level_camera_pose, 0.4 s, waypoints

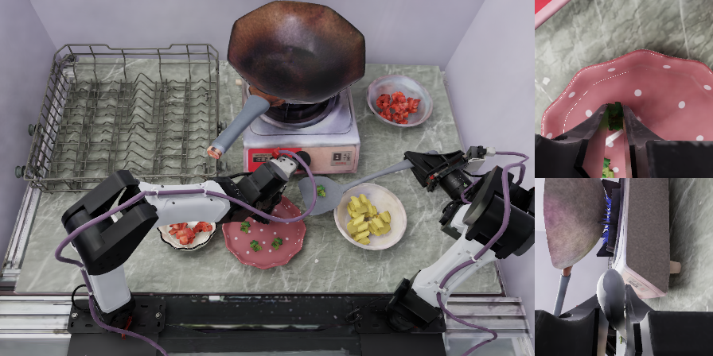R 376 832 528, -49 3 87, 16 99 5, 13. L 32 926 431, 34 80 50, 83 -1 -55, 15. Camera 956, 4 87 48, 100 -4 0
R594708382451503587516599505013 L508731358534580550583499445015

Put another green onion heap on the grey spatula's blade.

R594708382452503588516599505000 L508716358534580550583500444005
